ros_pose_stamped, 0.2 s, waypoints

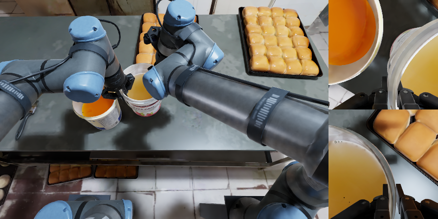R 529 30 188, 15 21 -96, 61 -79 -8, 13. L 421 169 187, 4 -5 -100, 61 -79 7, 12. Camera 63 -1 753, 47 2 -88, 1 -100 -2
right_pose: {position: {x: 0.5292, y: 0.0299, z: 0.1877}, orientation: {x: -0.939, y: -0.317, z: -0.109, w: 0.078}}
right_gripper: {position: 0.0125}
left_pose: {position: {x: 0.4212, y: 0.1687, z: 0.1872}, orientation: {x: 0.946, y: 0.322, z: 0.011, w: 0.031}}
left_gripper: {position: 0.0122}

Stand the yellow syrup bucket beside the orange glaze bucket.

right_pose: {position: {x: 0.5177, y: 0.0269, z: 0.1792}, orientation: {x: -0.939, y: -0.317, z: -0.109, w: 0.076}}
right_gripper: {position: 0.0000}
left_pose: {position: {x: 0.4082, y: 0.1669, z: 0.1778}, orientation: {x: 0.946, y: 0.322, z: 0.007, w: 0.029}}
left_gripper: {position: 0.0000}
